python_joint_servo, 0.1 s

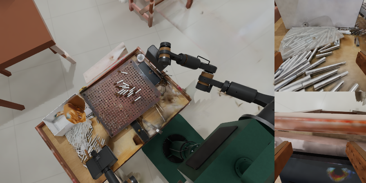R joints 162 -108 53 51 28 -110 -49, 584 -163 61, 16 1 -99, -99 -4 -16, 53. L joints -67 -87 119 -152 33 64 -16, 436 428 76, 93 1 -36, 0 -100 -3, 72. Camera 316 202 1016, 20 -17 -96, -65 -76 0
right.servo_j([2.831, -1.885, 0.924, 0.891, 0.483, -1.926, -0.855])
right.gripper.move(0.053)
left.servo_j([-1.168, -1.526, 2.077, -2.650, 0.576, 1.110, -0.284])
left.gripper.move(0.072)

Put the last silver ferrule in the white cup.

right.servo_j([2.834, -1.889, 0.921, 0.834, 0.492, -1.904, -0.867])
right.gripper.move(0.051)
left.servo_j([-1.176, -1.527, 2.083, -2.653, 0.579, 1.122, -0.282])
